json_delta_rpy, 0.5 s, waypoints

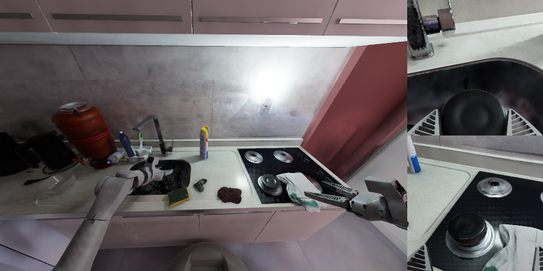R 349 -478 188, 75 30 -59, 37 -93 0, 118. L 581 279 40, 73 -18 -66, -23 -97 0, 75. Base. Camera 54 26 660, 84 -1 -54, 0 -100 0

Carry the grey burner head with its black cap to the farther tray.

{"right": {"position": {"x": 0.3, "y": 0.2, "z": 0.0}, "rotation": {"roll": 0.2, "pitch": 0.0, "yaw": -0.1}, "grip": 1.00}, "left": {"position": {"x": -34.7, "y": 56.9, "z": 79.4}, "rotation": {"roll": -0.3, "pitch": -5.6, "yaw": 6.7}, "grip": 0.54}, "base": {"forward": 0.0, "left": 0.2, "turn_left": 0.0}}
